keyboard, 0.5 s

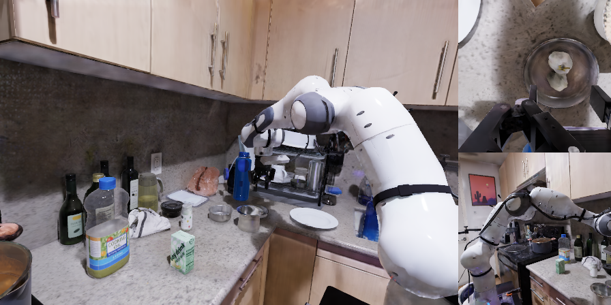R 178 329 1032, 5 100 4, -90 7 -43, 61. Camera 470, 1 16 99, 100 -7 0

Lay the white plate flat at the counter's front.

> d38 r10 s51 i5 q8 l10 x31
